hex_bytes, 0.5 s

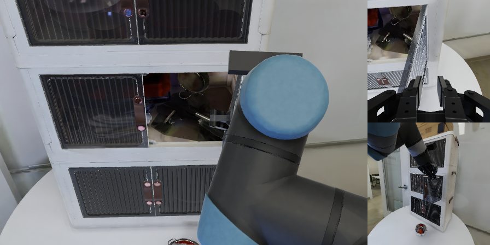R 104 430 463, 5 74 67, 100 0 -8, 21. Camera 947, 0 67 74, 100 1 0

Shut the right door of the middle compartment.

81768D8138358377CBC13
